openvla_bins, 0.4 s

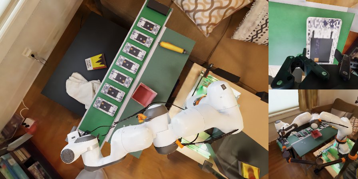R -331 343 1085, -4 10 99, -41 91 -10, 80. Camera 1407, 0 -10 -100

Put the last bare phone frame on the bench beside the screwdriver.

153 99 111 128 129 128 113
